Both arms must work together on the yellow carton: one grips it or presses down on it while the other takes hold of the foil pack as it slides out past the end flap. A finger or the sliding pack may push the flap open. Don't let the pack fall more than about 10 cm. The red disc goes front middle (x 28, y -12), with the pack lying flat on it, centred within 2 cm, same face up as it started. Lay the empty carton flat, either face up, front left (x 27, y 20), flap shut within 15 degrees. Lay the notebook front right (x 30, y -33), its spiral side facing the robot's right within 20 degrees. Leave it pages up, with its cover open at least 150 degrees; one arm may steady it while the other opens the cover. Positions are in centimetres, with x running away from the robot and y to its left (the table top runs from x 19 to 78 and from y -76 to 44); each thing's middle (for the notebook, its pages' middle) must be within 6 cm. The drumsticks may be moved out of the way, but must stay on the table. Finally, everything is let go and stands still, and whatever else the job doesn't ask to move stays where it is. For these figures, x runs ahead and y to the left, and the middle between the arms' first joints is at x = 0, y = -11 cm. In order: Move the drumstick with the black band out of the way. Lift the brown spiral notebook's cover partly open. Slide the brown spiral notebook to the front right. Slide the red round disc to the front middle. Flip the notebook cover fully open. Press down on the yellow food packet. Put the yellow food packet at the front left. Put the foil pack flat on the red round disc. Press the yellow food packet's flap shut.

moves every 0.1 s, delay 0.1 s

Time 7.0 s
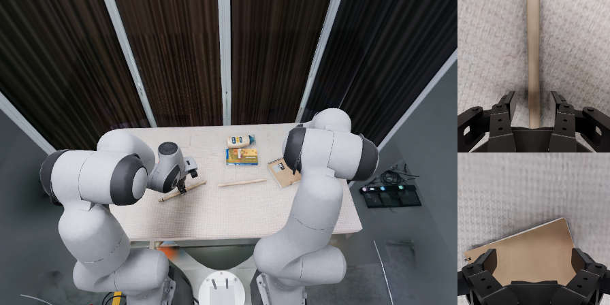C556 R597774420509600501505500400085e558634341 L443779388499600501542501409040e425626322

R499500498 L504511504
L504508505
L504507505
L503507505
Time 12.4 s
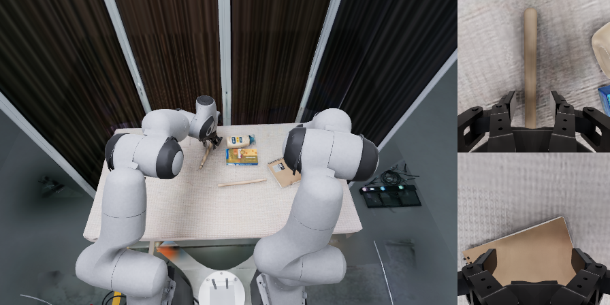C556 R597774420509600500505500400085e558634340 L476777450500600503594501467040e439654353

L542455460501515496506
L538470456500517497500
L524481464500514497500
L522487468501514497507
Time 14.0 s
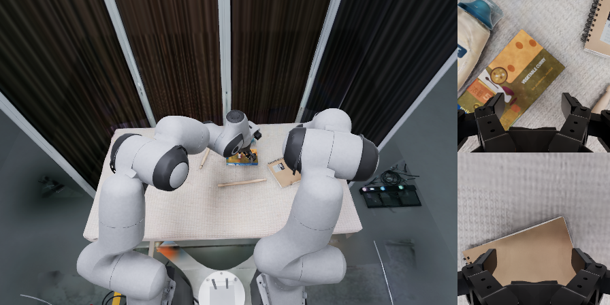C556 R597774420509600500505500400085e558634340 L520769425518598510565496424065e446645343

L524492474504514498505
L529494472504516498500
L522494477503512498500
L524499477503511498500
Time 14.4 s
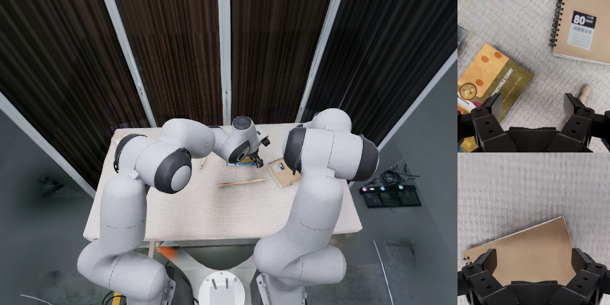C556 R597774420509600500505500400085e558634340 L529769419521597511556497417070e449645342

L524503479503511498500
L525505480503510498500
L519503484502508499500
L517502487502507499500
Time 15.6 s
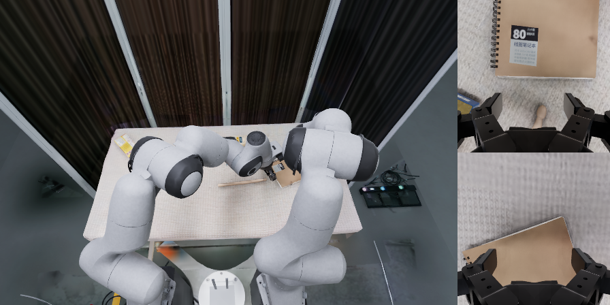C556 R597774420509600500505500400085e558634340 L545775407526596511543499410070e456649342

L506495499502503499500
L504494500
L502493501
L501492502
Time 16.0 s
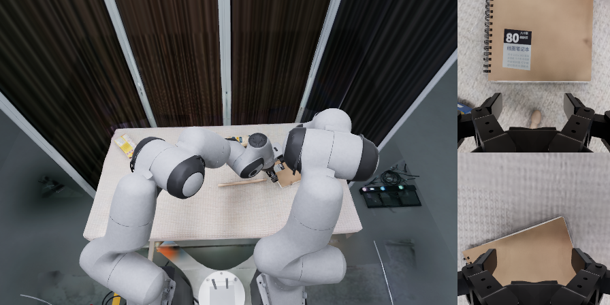C556 R597774420509600500505500400085e558634340 L547776406527596511542499409070e457650343

L500492502
L500492502
L499493502
L499494501
L498495500
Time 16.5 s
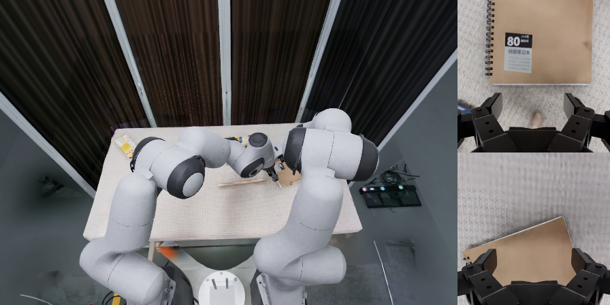C556 R597774420509600500505500400085e558634340 L548775407527596512542500409070e457650343

L497496499
L497496498
L497497498
L497498497
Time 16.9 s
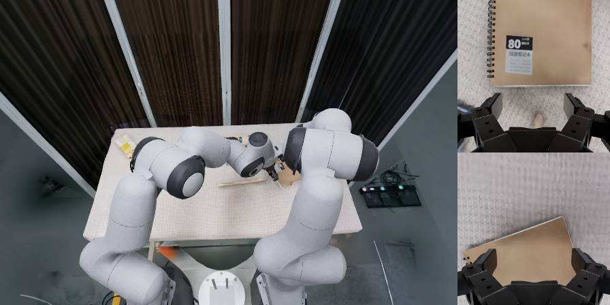C556 R597774420509600500505500400085e558634340 L548774407527595513541500409070e457650342

L496499497
L496500497
L497501497
L498500498
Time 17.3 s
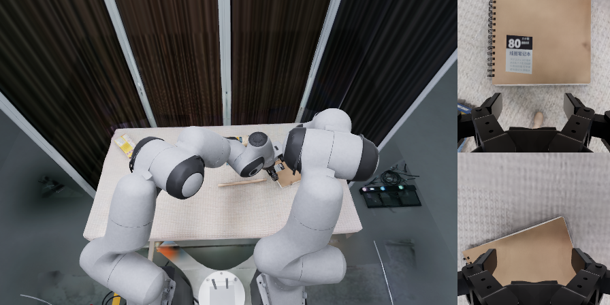C556 R597774420509600500505500400085e558634340 L548774407527595513541501409070e457649342

hold
hold
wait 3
R510502494500506498500 L502508500
R519505488499512495500 L505516499499498501500
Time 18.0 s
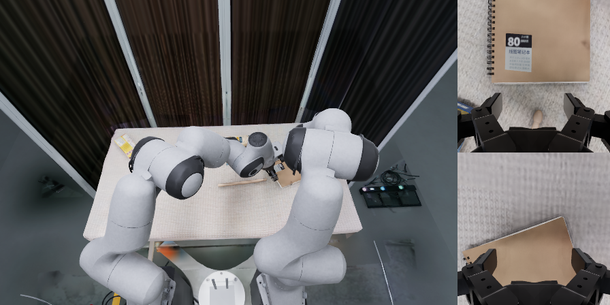C556 R597774420509600500504500400085e558634340 L547774407527595512541501409070e456649342

R528507483499517492500 L505523499
R531510479499518491500 L506529499
R523515483500514492500 L507525499
R515520488501510494500 L509518502
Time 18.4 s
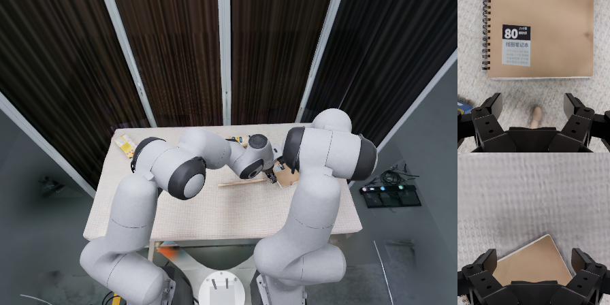C556 R604775416514599497490499400085e558635341 L546777406525596512540501408070e457650342

R507524494502505496500 L511511505501498497500
R503526497502502497500 L512507506501498497500
R502520498502501498500 L512509506501498497500
R501513499 L512512506501498497500
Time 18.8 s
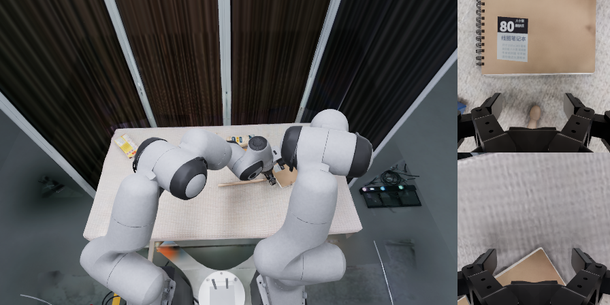C556 R607782413517598495482498402085e557638345 L545780405524596511540500409070e458651343

R500506500 L511515505501498498500
R500502502503500499500 L510516504
R500500502503500499500 L509513504
R500500502 L509510504
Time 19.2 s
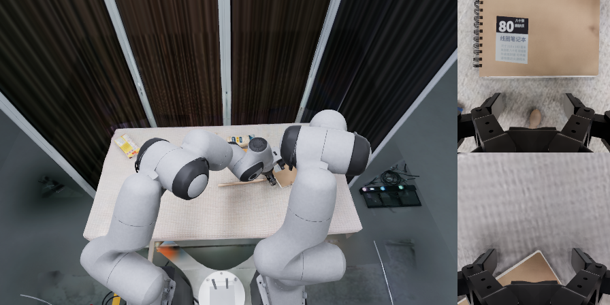C556 R607784412518598494482497402085e557639347 L546782405525596511541500409070e459653343

L508507505
L508505505
L508505505
L507505503
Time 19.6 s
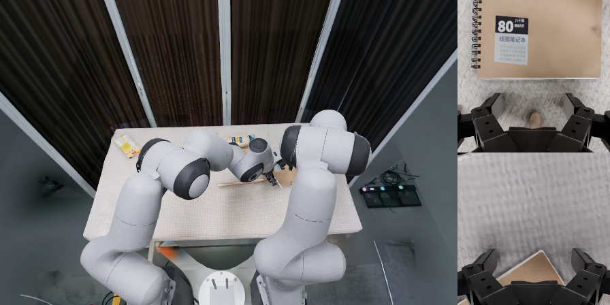C556 R607784413518598496482499402085e557639347 L547783405525596512541500409070e460654344

R494500496 L505504502
R488499493 L503503501
R483497492 L502503501
R480495490 L502503501
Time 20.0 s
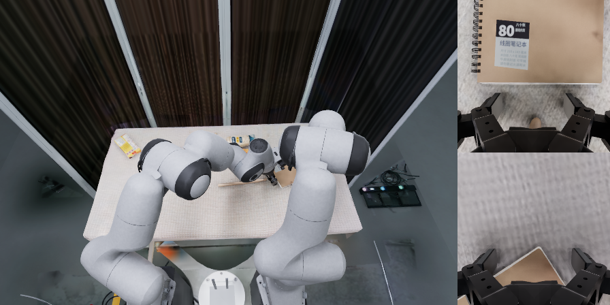C556 R605785412519598497482500402085e557639347 L548784406526596512542500409070e460654344

R477493489 L502503501
R475493487 L502503501
R481488490 L502503501
R482484491 L502503501
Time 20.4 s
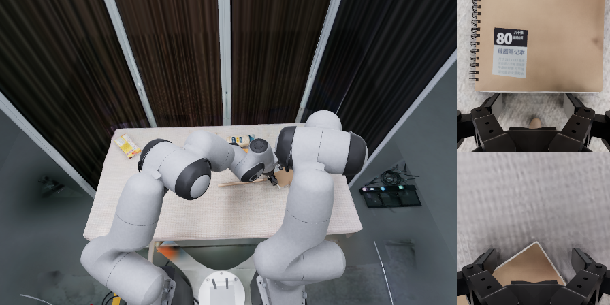C556 R602784411520598498481502402085e554638345 L548784406526596512542500409070e461654344

R482480493498498502500 L502503501
R482478494497498502500 L502503501
R482478497497498504488 L502503501
R483478500497498506488 L502503501
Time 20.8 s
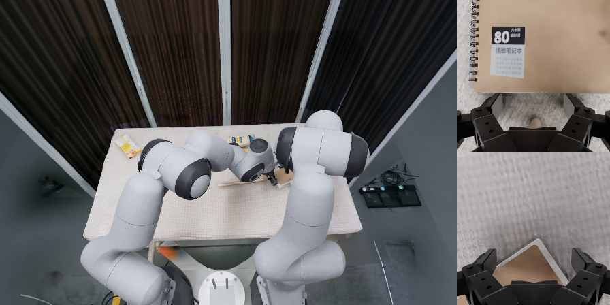C556 R602780413520598500481504402083e554635343 L548784406526596512542500409070e461654344

R483480502497498508481 L502503501
R483482503497498510489 L502503501
R484483506497498511480 L502503501
R484483506497497511489 L502503501
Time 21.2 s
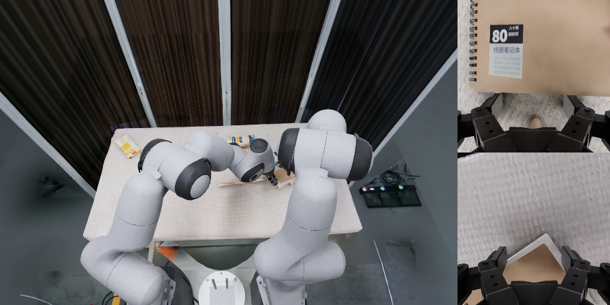C556 R601774415517599501479504402062e554633340 L548784406526596512542500409070e461654344

R489483509498497511494 L502503501
R490484509499496512500 L502503501
R495484510500496512508 L502503501
R500482513501497512500 L502503501
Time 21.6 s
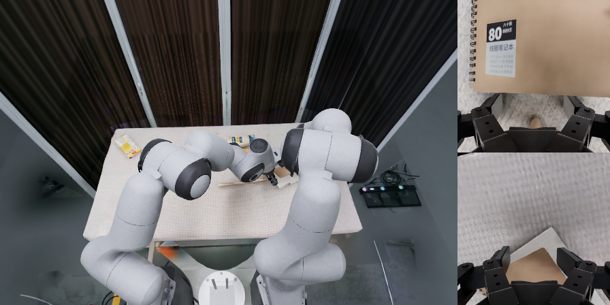C556 R601771418511599501479503402056e556633338 L548784406526596512542500409070e461654344

R501479516503495511500 L502503501
R500476519504494510500 L502503501
R495472521505490508500 L502503501
R489469523505488507500 L502503501
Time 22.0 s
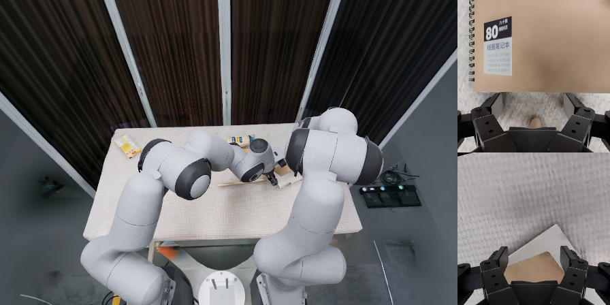C556 R602766422503600505482505402060e558632337 L548784406526596512542500409070e461654344

R482468523505484505493 L502503501
R477469523505480503493 L502503501
R474470522505477501489 L497492498
R473472520504476500493 L492481496
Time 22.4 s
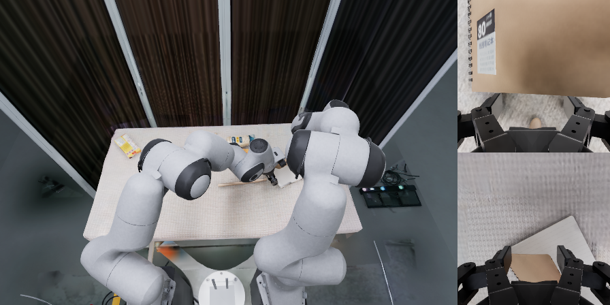C556 R598759429501599511496511401052e558631335 L548784406526596512542500409070e460654344

R474476517502478497489 L484469494
R476480514501480494493 L475457492500501500500
R480484511500483493500 L471455489
R482487509500485492493 L458458490499505502507
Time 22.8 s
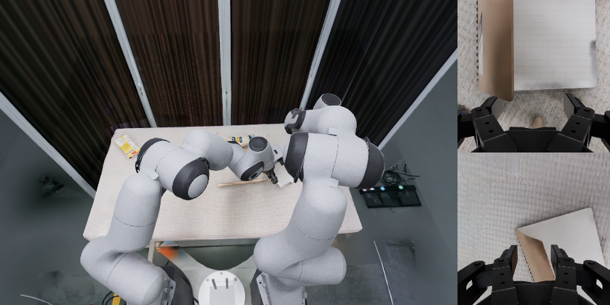C556 R590754434502599514516513402039e556629333 L547779407527595514543501410070e458652343

R484489508501487492493 L448465491498508504507
R485489507501488491500 L440471493498510505505
R489491503501492493500 L450479492498509505500
R489492500501493492494 L449482492498509505507
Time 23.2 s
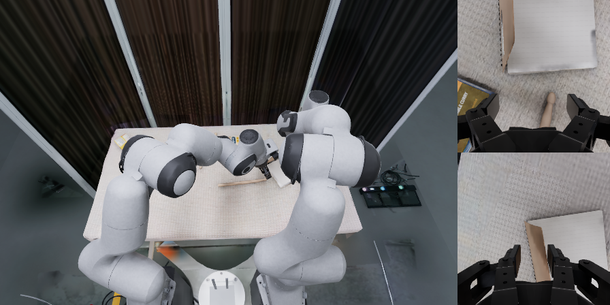C556 R585752438509599515530512405032e554629333 L538770409527595514539502408077e451645341

R491492497501493491494 L449483490497511506507
R490492495501493489500 L445482491497512506506
R492493494501495492500 L454484491497510505500
R495493494500497496500 L451485492498511505500
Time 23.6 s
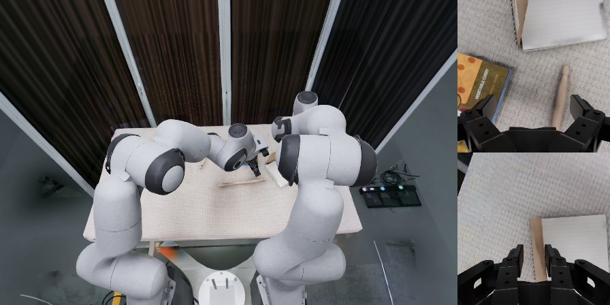C556 R582752439516597517537510408026e552628332 L528768411525596512533503406084e445641340

R500493495 L449487491498512506500
R505492496 L444489491498513506500
R505493496 L453490490498510505500
R504494496500499499474 L452491490498511505500
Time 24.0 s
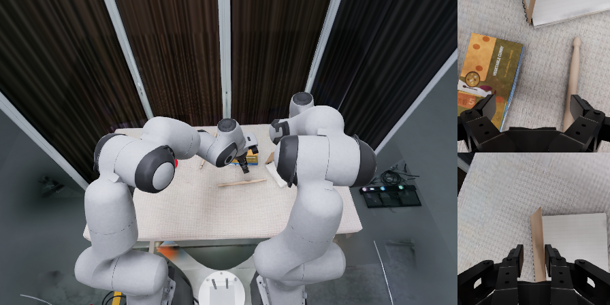C556 R579751438518597517539509408026e551628332 L516766414523597510525504403084e439638339

R503495497500499499474 L450493490497512506500
R501497497500499499478 L446493491497513506500
R500498498500500500487 L455493490497510505500
R500500498 L453493490498511505500
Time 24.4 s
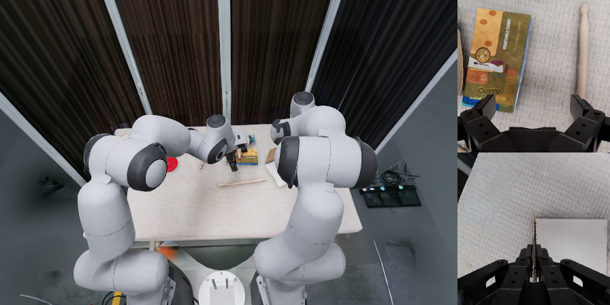C556 R581750438519597518540509409004e551627330 L503765417520598508516505401084e433636338

L452494490498512505500
L447494490497513505500
L456494489497511505500
L454494490497511505500
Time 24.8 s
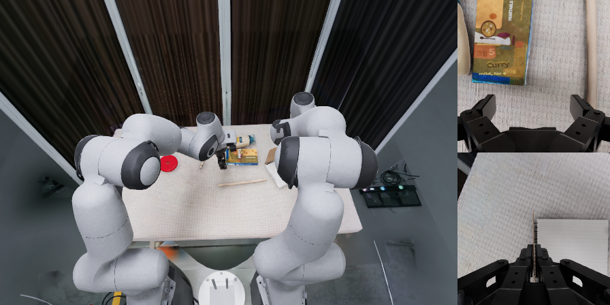C556 R580750437519597518540509409003e551627330 L491766420518598507507506400084e429635338

L453494490497512505500
L449494490497513505500
L457493489498511504500
R500496500 L455494489498511505500
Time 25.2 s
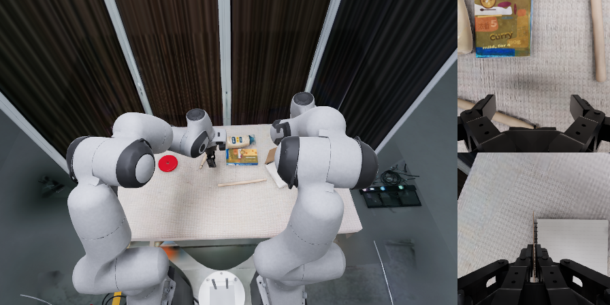C556 R580750437519597518540509409003e551627330 L481766422516599505499505400084e426635337

R500493500 L453494489497512505500
R500489500 L448494490497513506500
R500489500 L456494489497511505500
R500491500 L454494491498511506500
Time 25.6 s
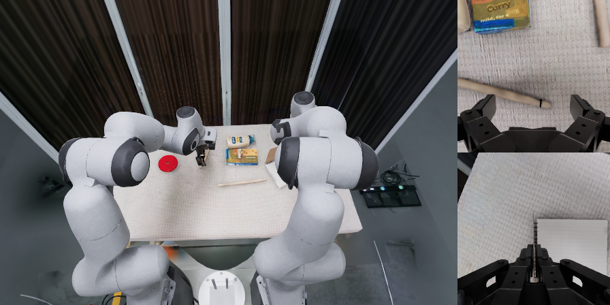C556 R581749437519597518540509409003e551627329 L470766424514599504491505401084e423634337

R499495500 L452495491498512506500
R499497500 L447495493498514506500
L457494491497511505500
L455494492497511505500
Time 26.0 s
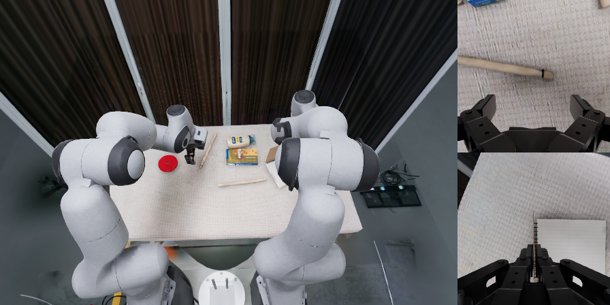C556 R581747437519596518539509409003e551626328 L457767427511599504482506402084e419634337

L454495493497512506500
L449495496497513506500
L459495494497511505500
L458497495497510504500
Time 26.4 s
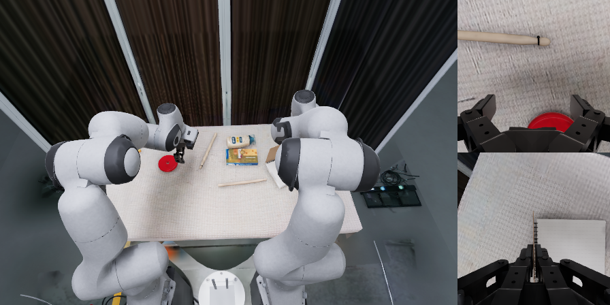C556 R581747437519597518539509408003e551626328 L447767428508600503475505403084e417634336

L457500496497511504500
R499500502 L455502496497511504500
R499500502 L452507498497511504500
R499500502 L454510499496510503500
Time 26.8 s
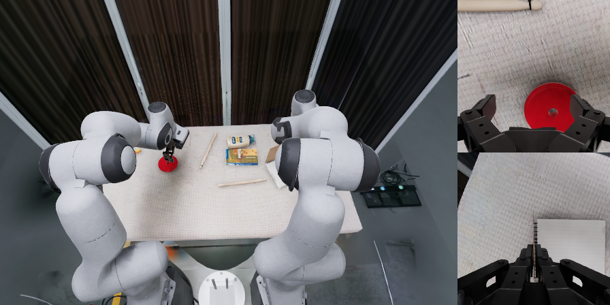C556 R581747437519597517539509408003e551626328 L433767430504600504467505406084e413635336

R499500502 L458512499496509503500
R499500502 L471509497496508502500
R500500502 L476507496496507501500
L480505496496507501500
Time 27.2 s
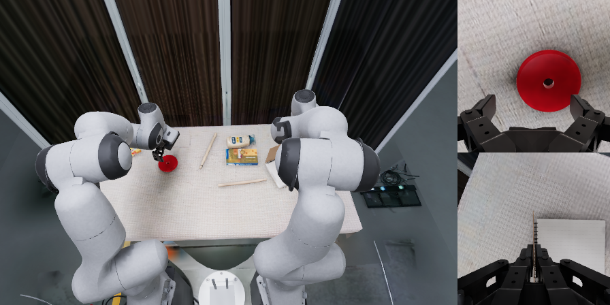C556 R581747437519597517539509408003e551626328 L422771432502600503462503408084e410637338

L480504496497506501500
L480504495497506501500
L482503494497505501500
L484503494497505501500
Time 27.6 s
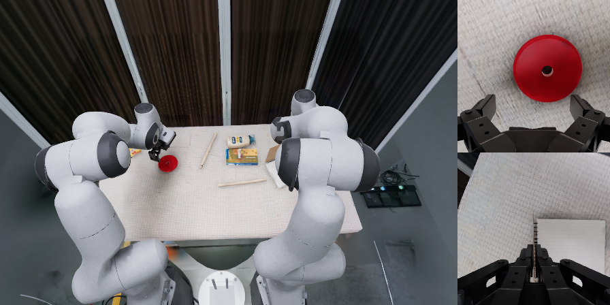C556 R580747437519597517539509408003e551626328 L417772434501600503460503409084e408638340

L486502494497505501500
L486502494497505501500
L486502494497505501500
L488501493497505501500
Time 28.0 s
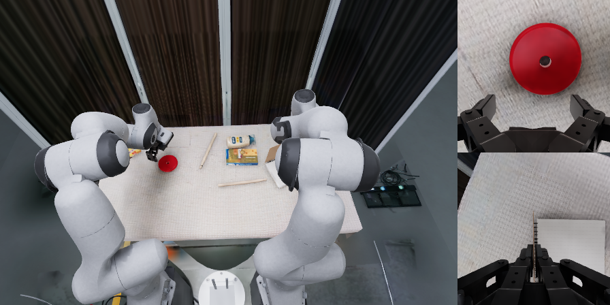C556 R580747437519597517539509408003e551626328 L414774434500600503458503409084e407639341

L491500492497504500500
L493499492497504500500
L495498491497504500500
L495498491497504500500
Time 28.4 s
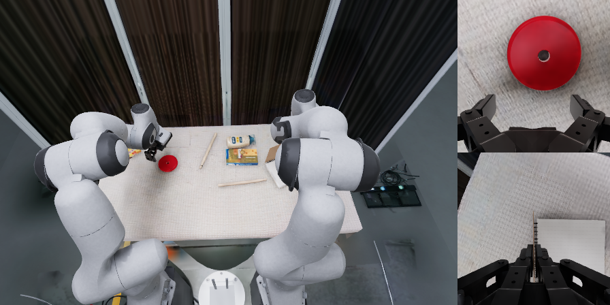C556 R580747437519597518539509409003e551626328 L412774435500600503458502409084e407639341

L495498491497504500500
L496498492497503500500
L498498493
L500497496
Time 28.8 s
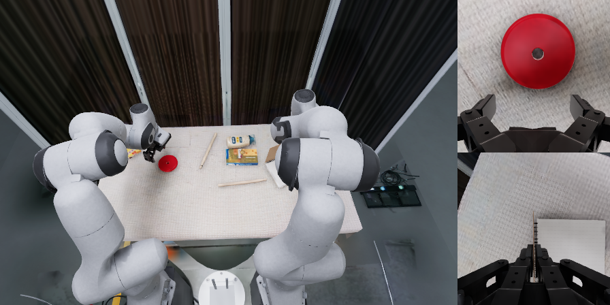C556 R580747437519597517539509409003e551626328 L411774433500600501455501411084e406639341

L501497497
L501497498
L500497499
L499497499
